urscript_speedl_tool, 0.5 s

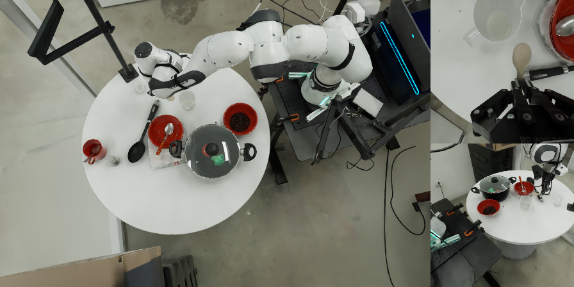R -258 1321 627, 3 100 -1, -52 0 -85, 12. Camera 1430, 0 96 27, 100 0 0

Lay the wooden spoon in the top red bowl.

speedl(in_tool([0.069, 0.085, -0.008, 0.00, 0.00, 0.00]), a=5)
rq_move(255)
